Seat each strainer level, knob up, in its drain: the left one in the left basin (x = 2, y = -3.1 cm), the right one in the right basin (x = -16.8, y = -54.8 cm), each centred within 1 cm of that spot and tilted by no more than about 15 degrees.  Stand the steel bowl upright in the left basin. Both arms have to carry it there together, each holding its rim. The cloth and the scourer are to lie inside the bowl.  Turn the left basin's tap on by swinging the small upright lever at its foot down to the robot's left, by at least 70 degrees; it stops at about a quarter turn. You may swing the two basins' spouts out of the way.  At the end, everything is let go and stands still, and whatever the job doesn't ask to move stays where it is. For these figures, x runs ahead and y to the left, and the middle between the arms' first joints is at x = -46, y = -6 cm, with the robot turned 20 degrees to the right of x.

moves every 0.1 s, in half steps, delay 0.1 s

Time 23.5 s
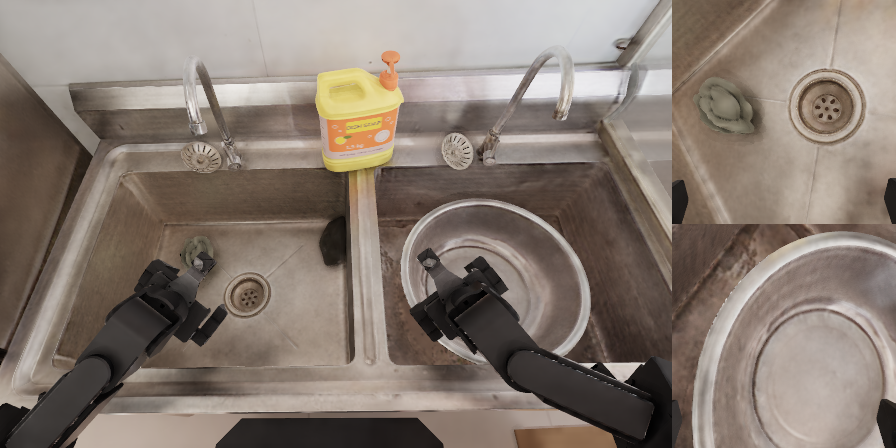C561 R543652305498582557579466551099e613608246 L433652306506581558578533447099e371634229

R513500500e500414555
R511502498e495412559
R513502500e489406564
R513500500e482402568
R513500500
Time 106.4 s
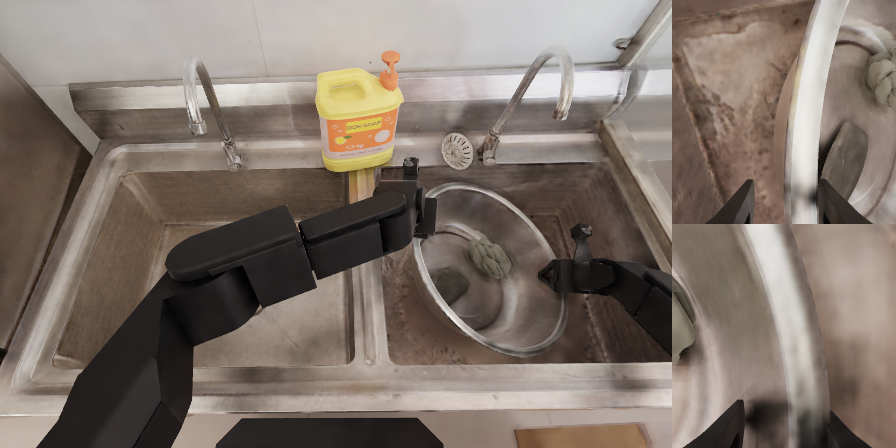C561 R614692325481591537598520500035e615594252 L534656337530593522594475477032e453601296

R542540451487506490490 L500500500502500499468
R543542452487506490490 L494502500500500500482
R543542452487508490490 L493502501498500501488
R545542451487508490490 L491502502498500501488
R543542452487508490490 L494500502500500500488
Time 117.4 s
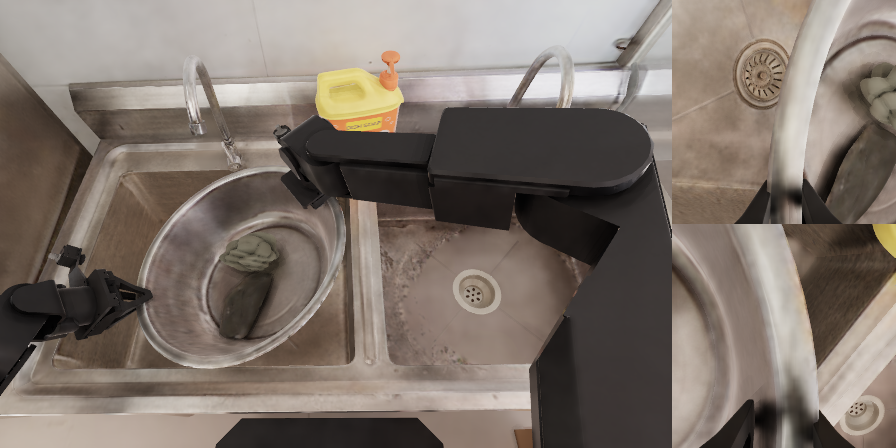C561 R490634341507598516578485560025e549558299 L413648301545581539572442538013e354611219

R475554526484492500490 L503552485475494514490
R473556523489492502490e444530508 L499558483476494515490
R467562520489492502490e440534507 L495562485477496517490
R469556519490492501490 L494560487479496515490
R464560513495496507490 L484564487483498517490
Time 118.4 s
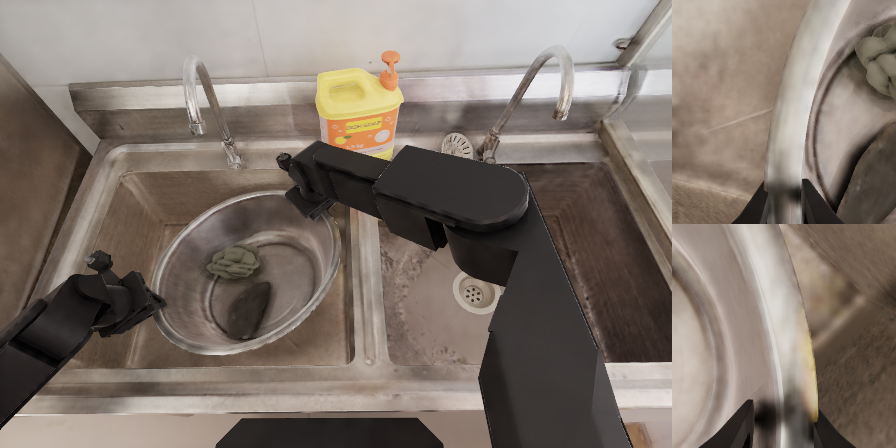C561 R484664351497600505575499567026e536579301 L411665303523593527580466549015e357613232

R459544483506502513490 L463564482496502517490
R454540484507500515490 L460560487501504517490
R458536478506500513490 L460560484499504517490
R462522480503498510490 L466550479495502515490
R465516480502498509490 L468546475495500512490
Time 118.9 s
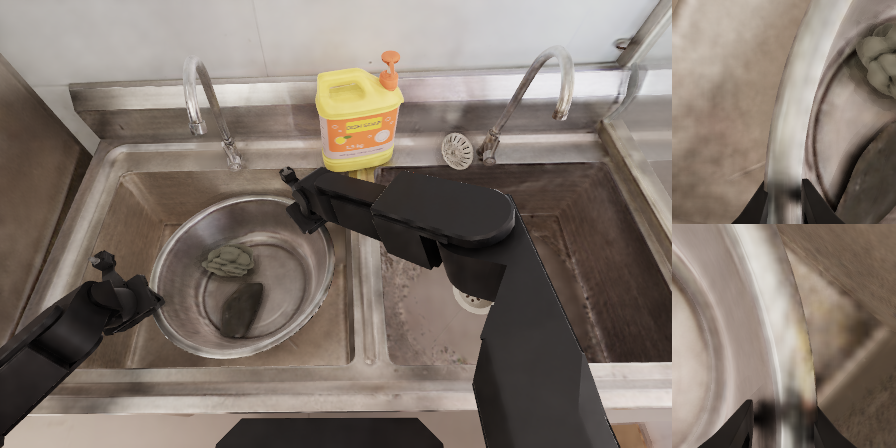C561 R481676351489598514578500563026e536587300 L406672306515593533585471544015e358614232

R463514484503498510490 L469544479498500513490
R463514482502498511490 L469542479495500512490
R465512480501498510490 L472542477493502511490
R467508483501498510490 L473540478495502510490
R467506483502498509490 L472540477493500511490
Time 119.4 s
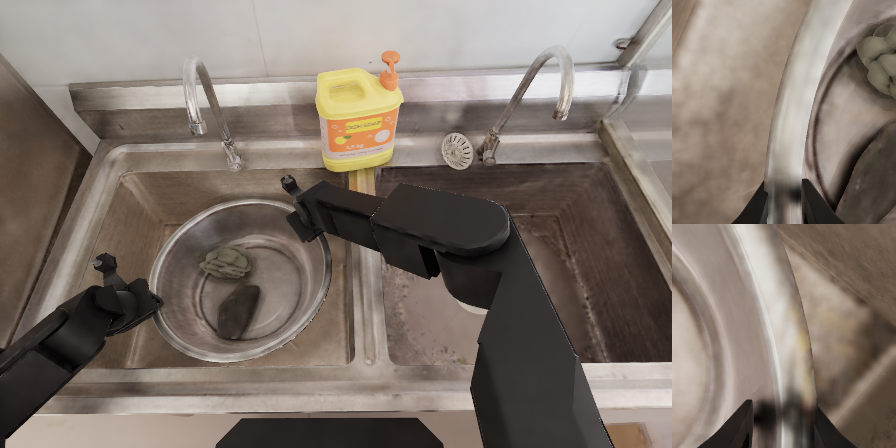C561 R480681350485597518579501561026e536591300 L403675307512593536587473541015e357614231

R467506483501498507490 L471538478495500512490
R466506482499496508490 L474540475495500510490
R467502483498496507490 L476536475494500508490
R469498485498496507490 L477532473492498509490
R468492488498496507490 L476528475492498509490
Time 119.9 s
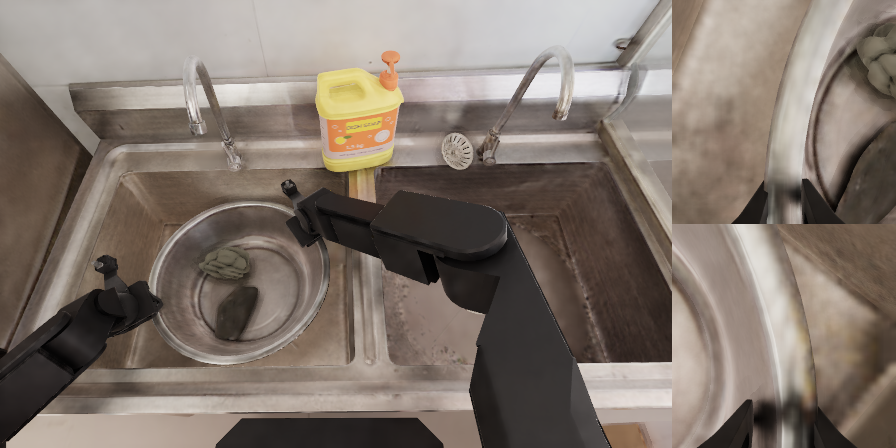C561 R479684350483596520580501560026e537594299 L402677307510592537588474540015e357614231

R470492486497496505490 L479528476492500506490
R471492488497496505490 L479528476492500506490
R468490488498496507490 L479528476494498508490
R475492490 L483524480494498508490
R478494490 L487520482493498504490
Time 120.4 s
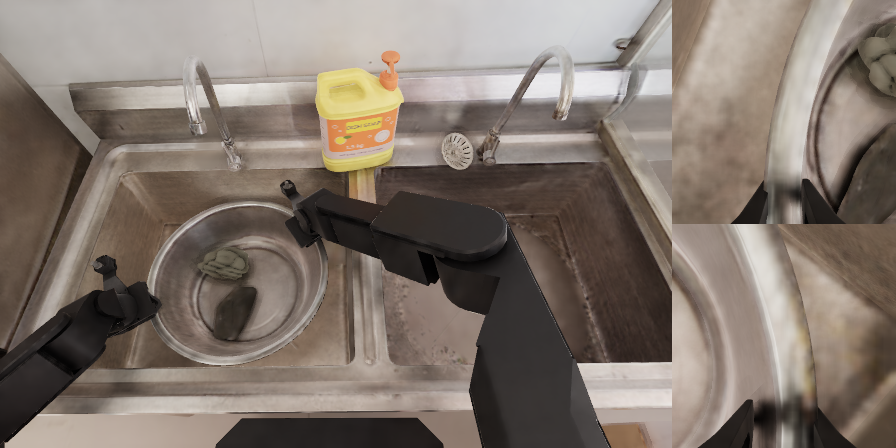C561 R478684349482596520580502561026e537594299 L401678307508592538589476539016e357614230

R482496492 L490516485494498502490
R484496493 L491514487
R488496495 L494512490
R492498497 L498508494
R496498498 L500506497
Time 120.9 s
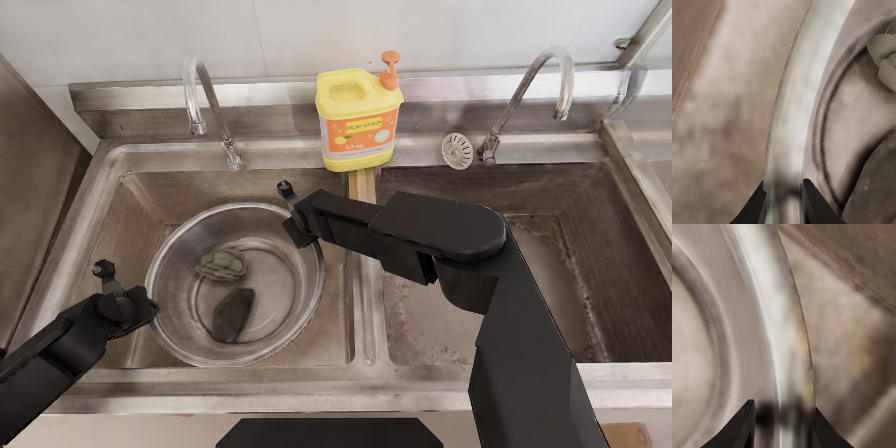C561 R476683348481596519579504561024e536594299 L399680305506593536589478541016e357614230

R496498498 L500504497
hold
hold
hold
hold
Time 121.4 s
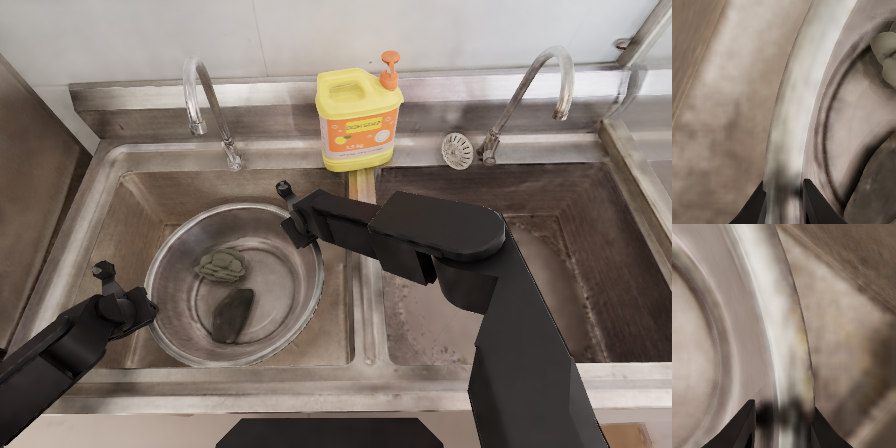C561 R476683348480596519579504561024e536594299 L399680305506593535589479541017e357614230

hold
R500500500502500499519 L501498502502502499520
R500500500502500499519 L501498502502502499520
R500500500500500500517 L503496503502500499518
R511504504 L506488510
R515504505 L508488512
R515504505 L506490508
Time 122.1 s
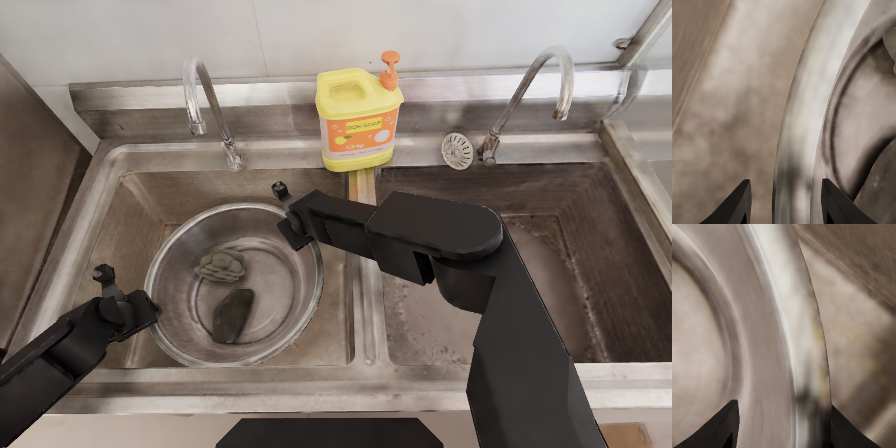C561 R474683347480596519578504562041e536592299 L398682303505594534588480542035e357613229

R512504505 L505492506
R520460496 L508450491506504500500
R526414488502502499500 L513406476508506501500
R512392495513502502500 L537408479517512501500
R489400502520506504500 L560442491523518502500
R474428488517504504500 L577472489520520502500
R478436487518506506500 L581480484518520503500
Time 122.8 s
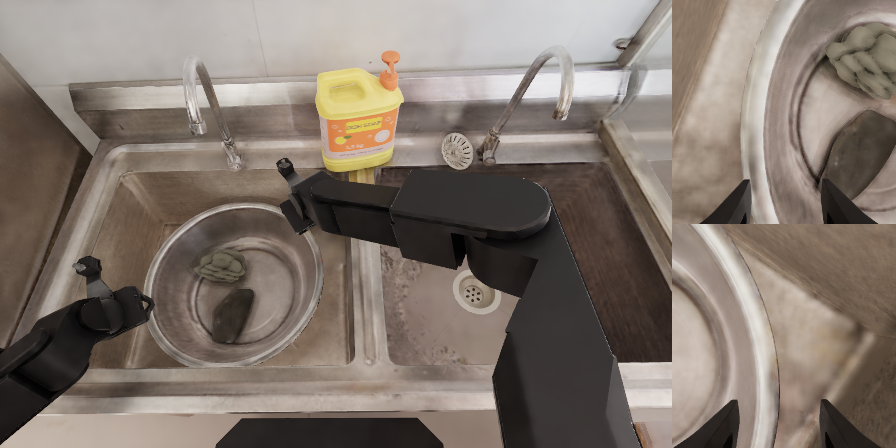C561 R478664349483594530583497555041e544582301 L403665302505589545592478534035e354608228

R491428502521512506500 L583474487523522502500
R497432508518510506500 L575476489518520500500
R513446510518510508481 L573474490520518502500
R532460510518516511481 L573468496524518503500
R538472507512516511489 L576472493518520500500
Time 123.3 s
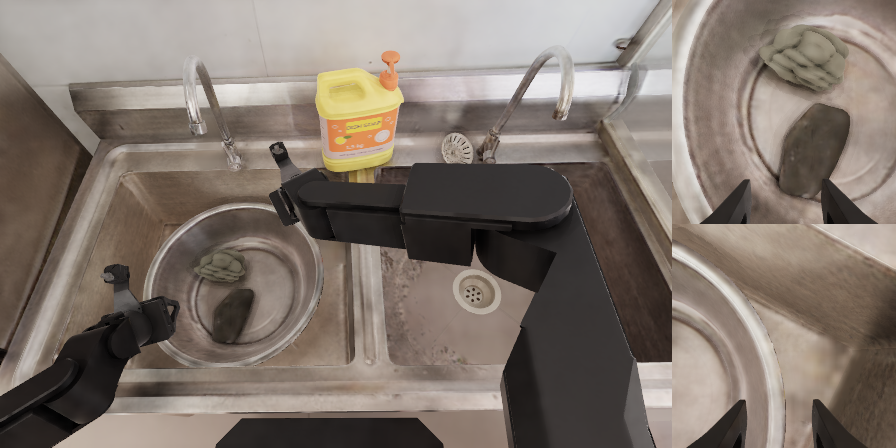C561 R477650351483587547589494544026e548577301 L418660300507580560596479517035e357613231

R545484506509516513500 L574472492518520500500
R552494505509518516500 L573468496524520503500
R558506500505516515500 L572474491518518500500
R561508503503516513500e564542479 L571476494515518503500
R556502504506516516500e561544476 L572470504518518506500
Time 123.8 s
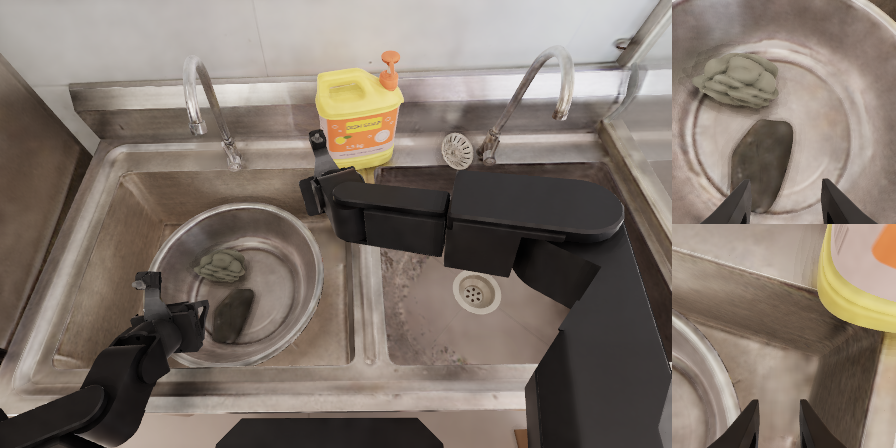C561 R490646355483579558596500529020e561581298 L434654300514569571598482499035e363617241

R558504503507518518500 L580468508515520505500
R566508504505520515500 L572472523505516512465
R562504505506518516500 L564478538496514520465
R558502506506518516500 L557472554498512520479e565462613
R568506505504520517500 L537486558491504523500e560458591
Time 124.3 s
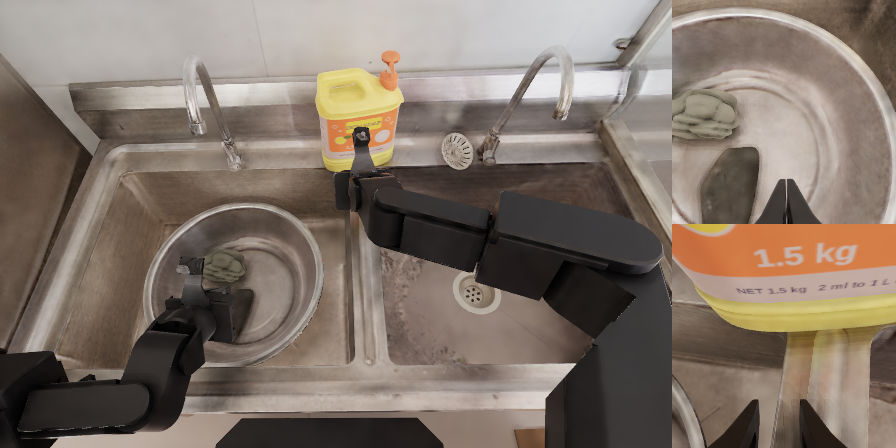C561 R505645358482572567598511514020e574589292 L449646305516567573599493486000e374614263

R572506507506522519500 L521504556481498524500
R564506504505518515500 L515494558488498520500
R562504505505518515500 L511488565490496522500
R563500509507520518500 L508500562484496527500
R562504508507518515500 L511496565491498523500e545454546
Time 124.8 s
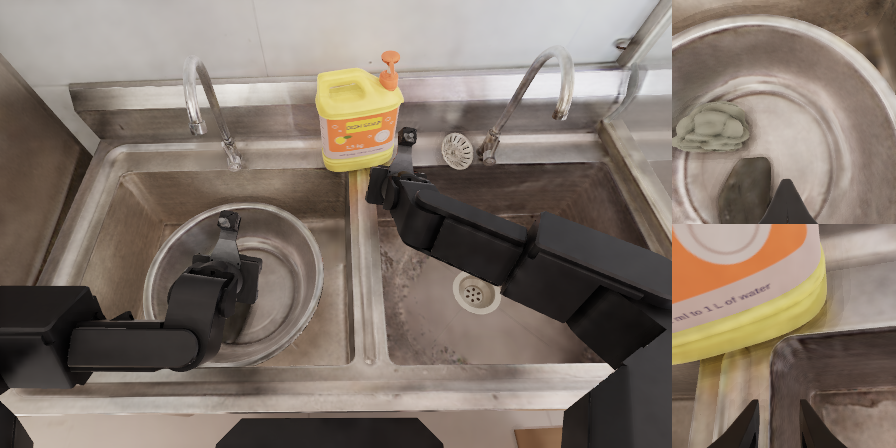C561 R520645361485565575597524498020e585596284 L454645317502579561599509486000e386602281

R568508505506520513500 L506488571498498523500e540456537
R570504508507520515500 L497498571498496525500
R572502510508520512500 L500492577502498527500
R581504512508522506500 L498486575508500525500
R580502511511522504500e525528465 L491496566511500525500e538458526
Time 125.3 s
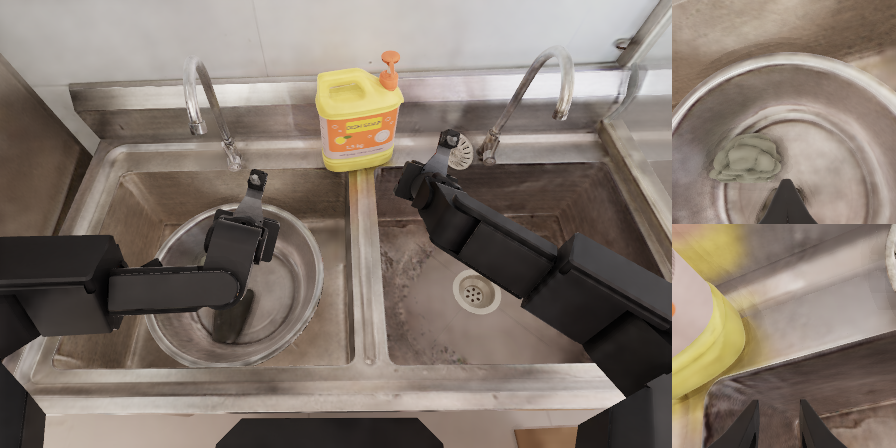C561 R534643364490556582592536486020e593603276 L456642333486579560595528485000e396591290

R588506511513522502500e524528464 L486496564514500522500e536460524
R566512507507516499500 L494492542510500515500
R569508507508516494500 L493492541512502514500
R574496513517518489500 L492494549517506520500
R582502509514518488500 L487492553520504520500
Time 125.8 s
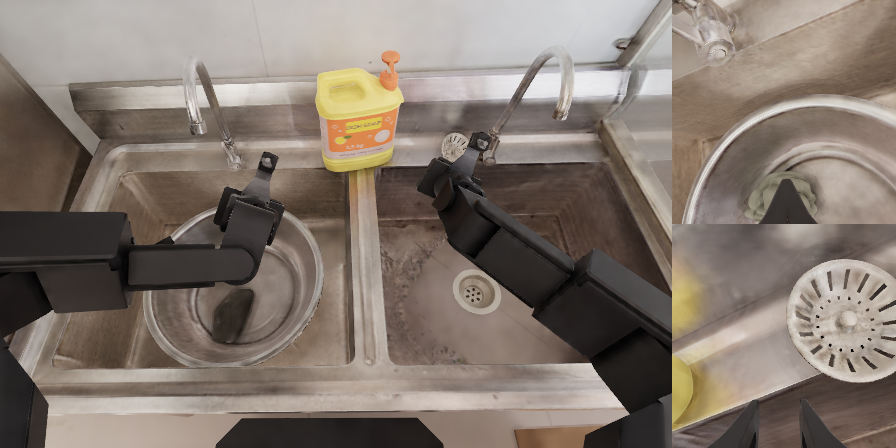C561 R548641367501546589590538479020e596606271 L454641345476570567589543486000e402584294

R559514502505512493500 L489486564524504522500
R530512501500506497500 L486484573526506525500
R514508501 L489490552517504517500
R514506501 L485488553519502516500
R511506501 L487486561523506520500
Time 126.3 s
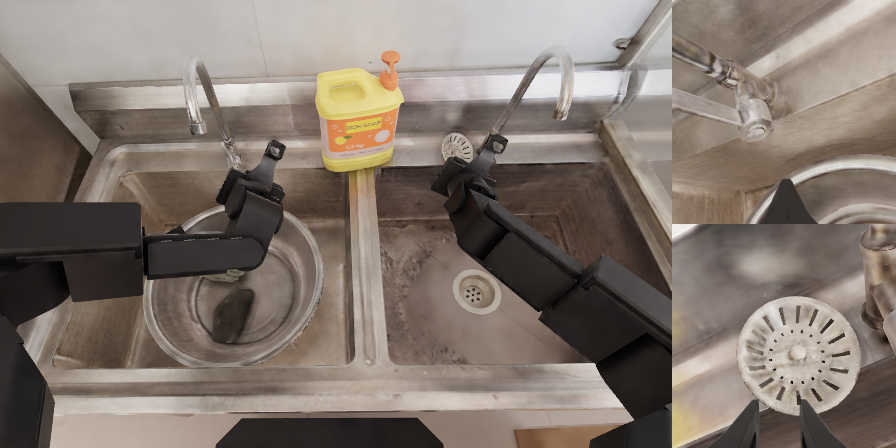C561 R555642368507542591590536476020e598607269 L451638358470552580580559491000e407583296

R513506500 L486492551518502518500
R510506499 L487492543510500512500
R507506499 L491494539508502509500
R504504499 L490492538508500506500
R503500500 L490494532505500503500
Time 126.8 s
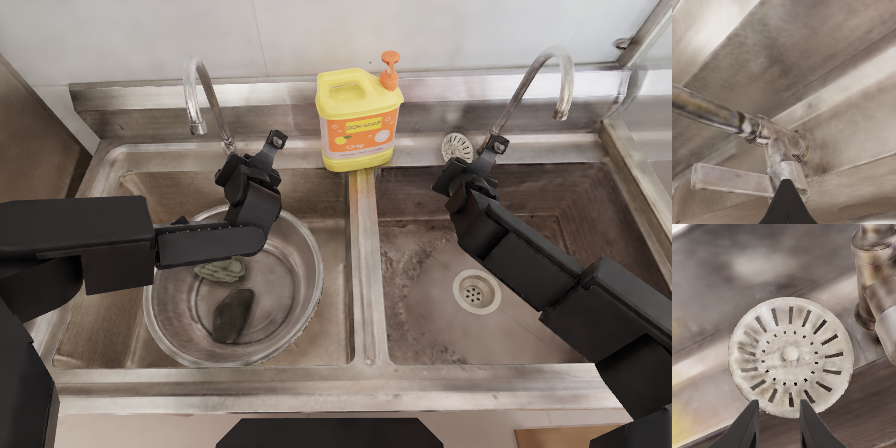C561 R556642368508542590590536475020e598607269 L448636369468539586572569496000e409583297

L494494526504500502500
L494498521
L496500517503498503500
L500500516
L500500516503502503500
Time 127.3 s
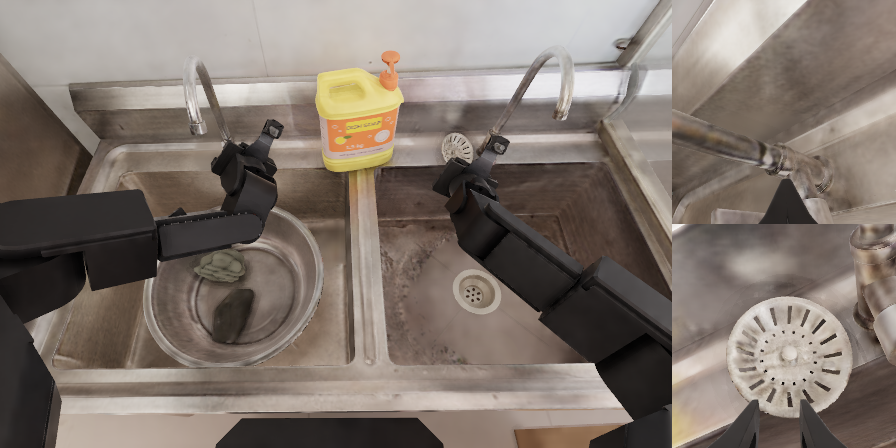C561 R556642368509542590590536475020e598607269 L447634374467535588571571498000e409583297

L497502515
L495502510
L497504505
L501506502
L501506502
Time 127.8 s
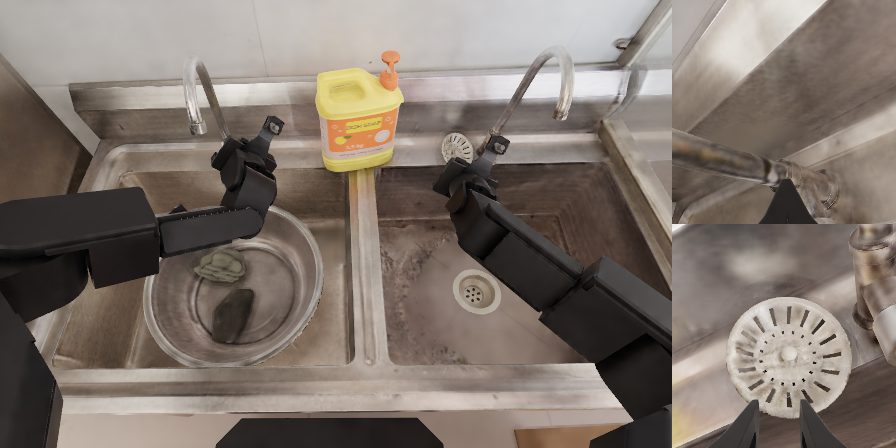C561 R556642368509542590590536475020e598607269 L446633377468534589570572498000e410583297

L501506502
L503506500
L502506499
L503506497
L500504500
hold
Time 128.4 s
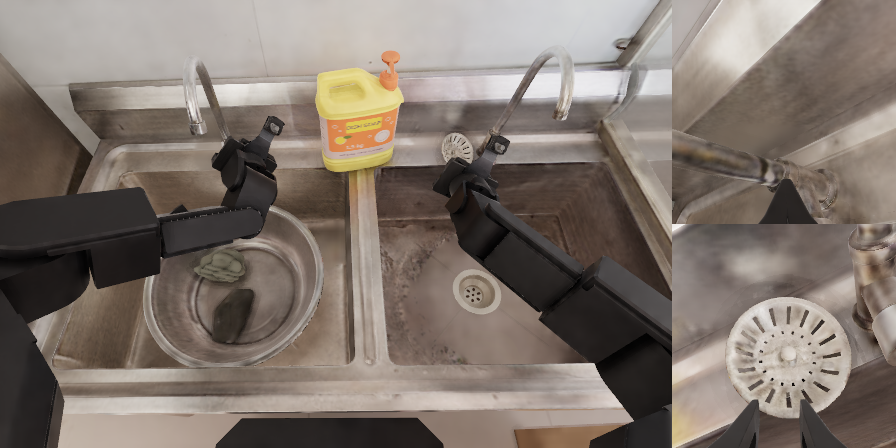C561 R556642368509542590590536475020e598607269 L446634377468534588570572498000e410584297

hold
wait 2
R504500507500504500500 L489494496
R509498516501508502500 L479488494
R507498520501510502500 L468486490
R493496522501508504500 L458486488
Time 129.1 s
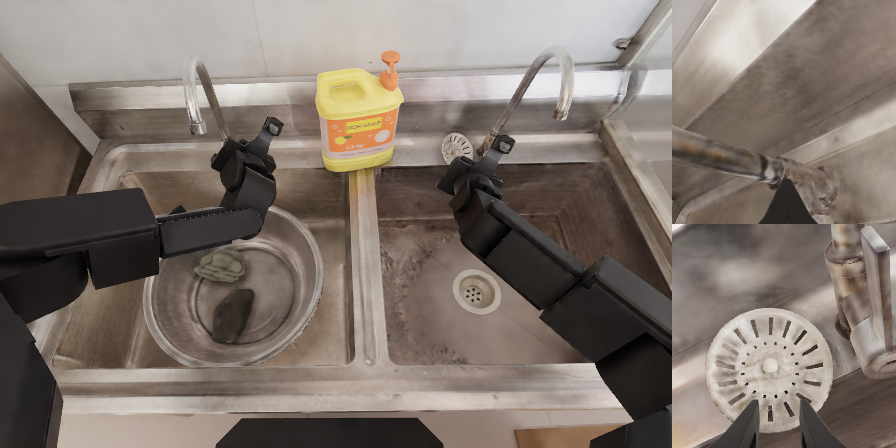C561 R561643369513542590589535471020e598607269 L445634376468535588570571498000e409584297

R480494523 L454488489
R480494523501500504500 L453490491
R486498520 L450500490
R482502518501500504500 L450508490
R479504518 L457514490
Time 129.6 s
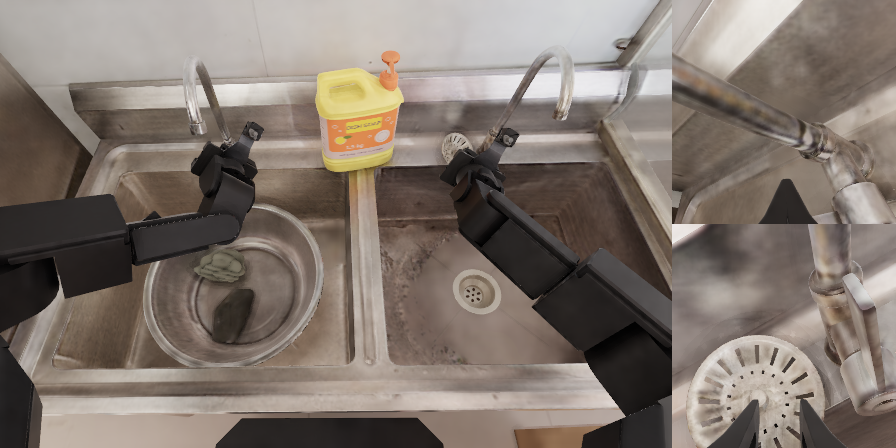C561 R563642373517541589587535467020e596608271 L437634374469535588570571497000e401583294

R477504517 L466524487
R479502513 L475520490
R476500512 L479518491
R475500514 L484516493
R475500514 L481520493
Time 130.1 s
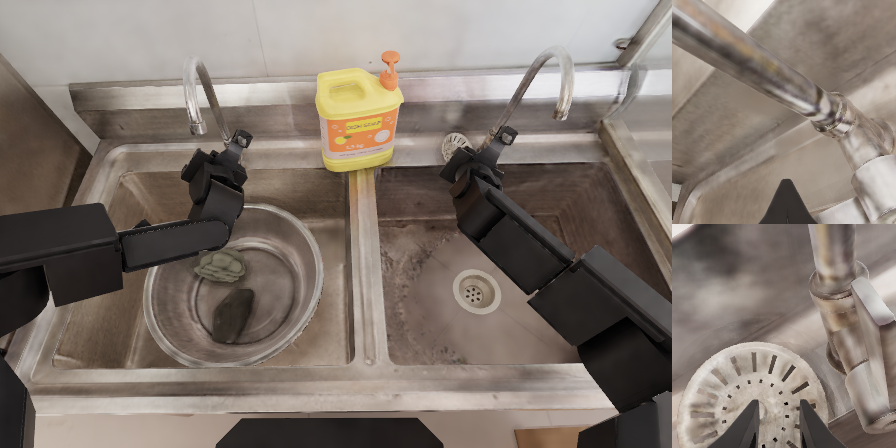C561 R563643375518541589587536466020e594608272 L432637373469534589570571497000e398585292

R477500510 L484520493
R477502510 L484518493
R476504512 L483518496
R475504514 L483520496
R475500511 L483516496
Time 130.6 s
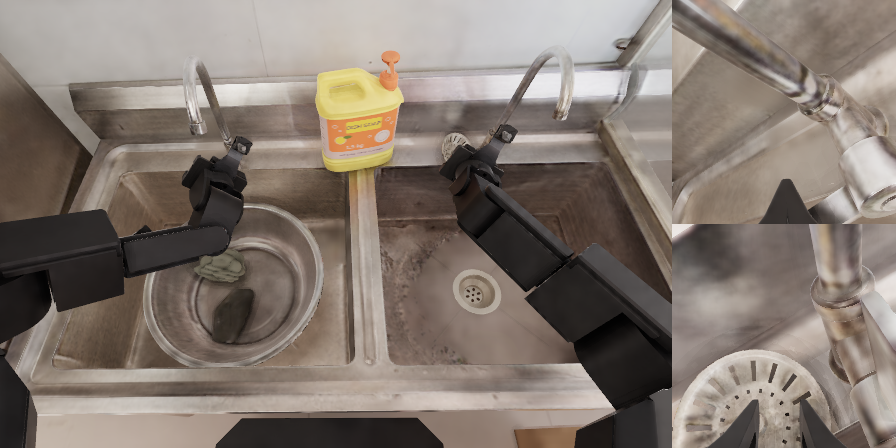C561 R564644377518541590587537466020e594608273 L432641372469534589570571497000e397587292

R472498508 L485510497
R474498506 L486504499
R474498506 L486504499
R479500503 L487502500
R490502501 L486502499
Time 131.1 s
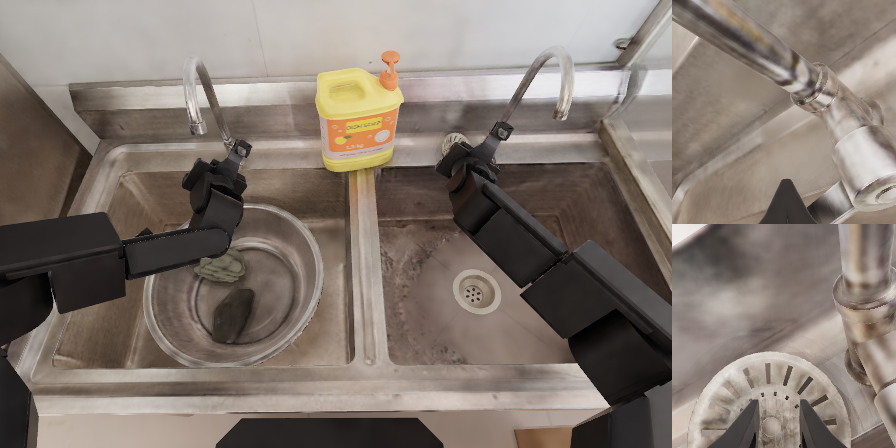C561 R561644379516541590587538467020e592608274 L431642372469534589570571497000e397588291

R496502498 L489502499
L492502499
hold
hold
hold
hold
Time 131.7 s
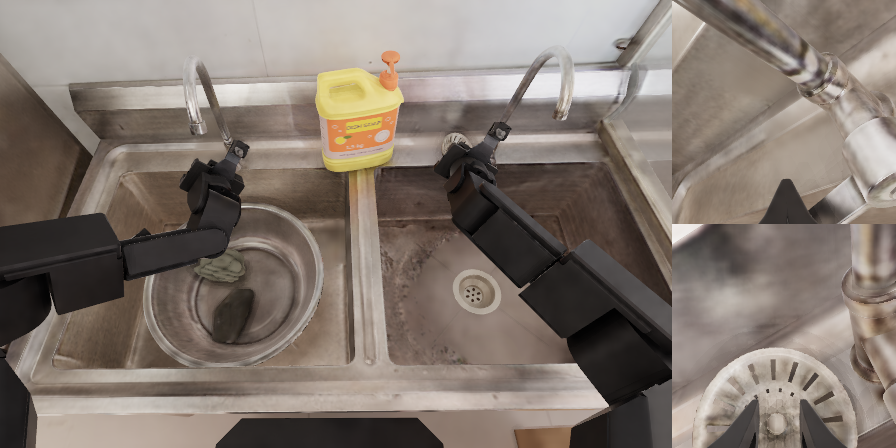C561 R561644379516541590587538467020e592608274 L430643372468534588570572497000e397589291

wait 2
R495506504495498504500
R492510506491496508500
R494510508488498510500
R504508507492500506500
R507504505
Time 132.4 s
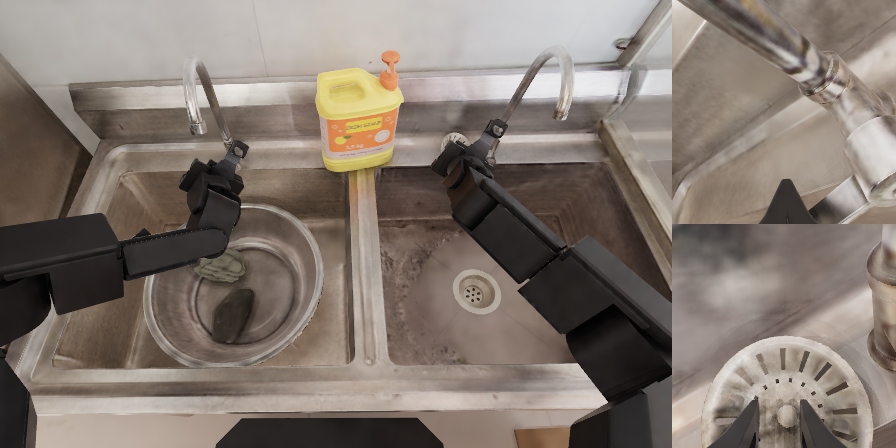C561 R558645379511546588586540468020e591607275 L429643372468534588570572497000e397589291

R507504502
R506504500
R506504500
R506504500
R504504499
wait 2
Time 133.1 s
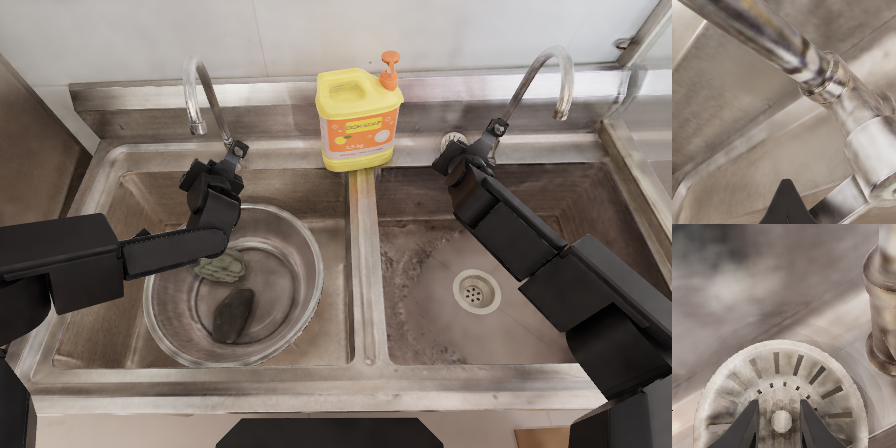C561 R559645380511547588586540468020e591607275 L429643372468534588570572497000e397588291

hold
R501500502498502501495 L507474484501500502506
R501500502500502500495 L511450467
R498498501500500500492 L522450471
R497498500500500500493 L524444469503506497500
R500496500500500500494 L517456459
R498498501500500500495 L515460456500506500500
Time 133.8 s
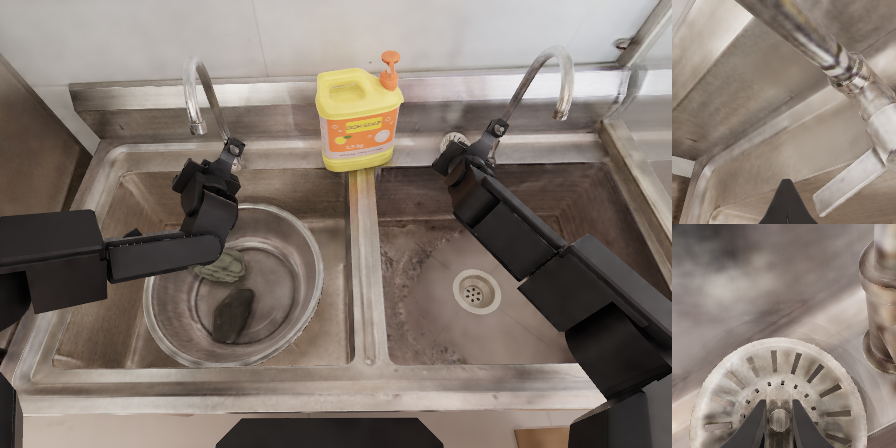C561 R559646380512548587585540467013e591607275 L429635365465534587569572499000e394583291

R498498501500500500495 L513470476502506499500
R498498501501500502495 L514476480502506499522e485492492
R500498500501500502506 L512478477500504500522e484496490
L509478477500502497515
L512480480
